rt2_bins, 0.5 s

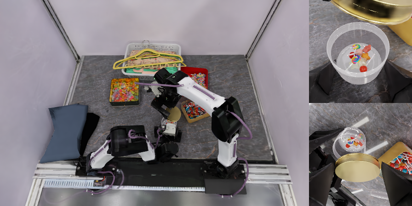R 270 -48 134, 6 23 -97, 86 -51 -7, 82. L 224 -49 22, 98 -13 -14, -14 -99 -1, 84. Camera -182 -24 989, 50 5 -87, 3 -100 -4

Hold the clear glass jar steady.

0 125 132 119 114 131 123 46 128 127 128 129 129 127 52
